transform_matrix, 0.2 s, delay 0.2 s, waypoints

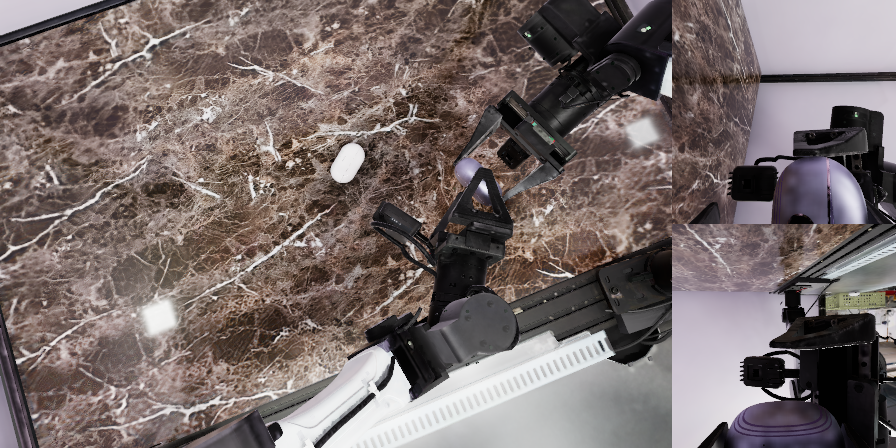R 211 -134 194, -33 89 -33, -94 -33 3, 65. L 203 -122 181, 83 -55 -10, 7 -8 99, 79. Camera 126 91 766, 17 -7 -98, -37 -93 0
right matrix: 0.084 -0.942 -0.325 0.211 -0.322 -0.335 0.886 -0.134 -0.943 0.030 -0.331 0.194; gripper: 0.065
left matrix: 0.558 0.074 0.826 0.203 0.829 -0.076 -0.554 -0.122 0.022 0.994 -0.104 0.181; gripper: 0.079

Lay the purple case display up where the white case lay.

right matrix: 0.086 -0.943 -0.321 0.211 -0.316 -0.332 0.889 -0.134 -0.945 0.025 -0.327 0.195; gripper: 0.059
left matrix: 0.367 -0.034 0.930 0.207 0.929 0.072 -0.364 -0.124 -0.055 0.997 0.058 0.197; gripper: 0.078
